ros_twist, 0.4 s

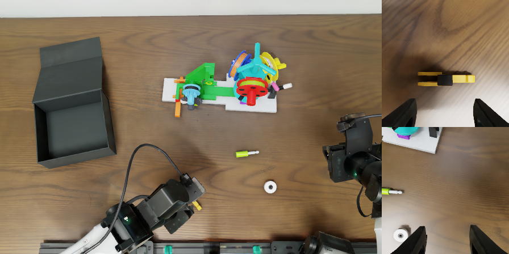R 233 -270 214, 57 11 -81, 19 -98 0, 36. L 133 73 78, 31 -41 -86, -77 -63 3, 46. Camera 42 40 915, 33 2 -94, 0 -100 -2

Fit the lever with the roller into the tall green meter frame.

right_twist: {linear: {x: 0.000, y: 0.000, z: 0.000}, angular: {x: 0.00, y: 0.00, z: 0.00}}
right_gripper: {position: 0.036}
left_twist: {linear: {x: 0.000, y: 0.001, z: 0.001}, angular: {x: 0.00, y: 0.00, z: 0.00}}
left_gripper: {position: 0.046}
